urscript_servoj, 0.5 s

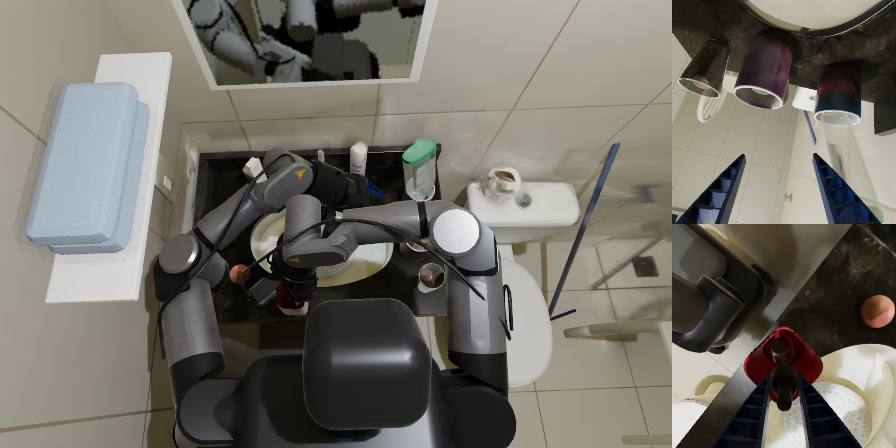R joints -112 -29 82 -94 67 -69 48, 259 109 147, -16 19 -97, 77 64 0, 24. L joints -82 35 -54 -71 -68 -62 125, 442 -120 193, -6 -75 -66, 97 10 -20, 59. Camera 40 -3 1106, 37 0 -93, -4 -100 -2
servoj([-1.9486, -0.5132, 1.4361, -1.6486, 1.1622, -1.2053, 0.8356]) # right
rq_move(195) # right
servoj([-1.4317, 0.6138, -0.9388, -1.2388, -1.1826, -1.0820, 2.1852]) # left
rq_move(106) # left

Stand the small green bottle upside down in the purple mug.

servoj([-1.8869, -0.4458, 1.5125, -1.6495, 1.2495, -1.1112, 0.8662]) # right
rq_move(255) # right
rq_move(104) # left
